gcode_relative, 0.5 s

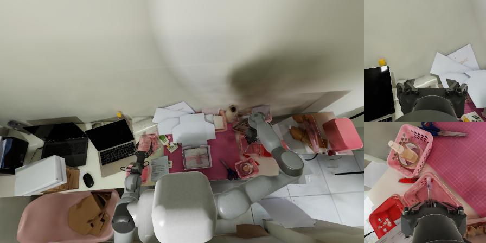R 366 -563 92, -27 -14 -95, 65 71 -29, 7. L 413 209 212, 95 -17 -25, -17 -98 1, 89. Camera 69 -42 1364, 38 -2 -92, -8 -100 -1

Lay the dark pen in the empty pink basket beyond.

T1 G91 G1 X2.9 Y-3.0 Z-41.0 A-0.3 B0.5 C0.8 S0.0
